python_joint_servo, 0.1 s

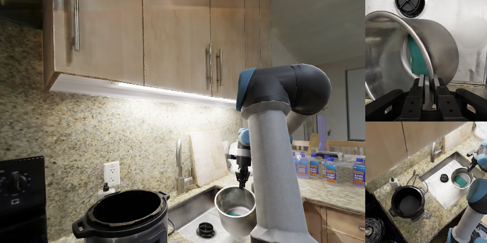R joints -239 -65 91 -106 -84 -59, 441 -421 256, 0 21 -98, 0 -98 -21, 9. Camera 40 396 599, 72 -70 0, -70 -72 -2
arm.servo_j([-4.169, -1.130, 1.586, -1.847, -1.467, -1.034])
arm.gripper.move(0.009)

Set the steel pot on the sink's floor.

arm.servo_j([-4.172, -1.094, 1.596, -1.889, -1.467, -1.039])
arm.gripper.move(0.000)
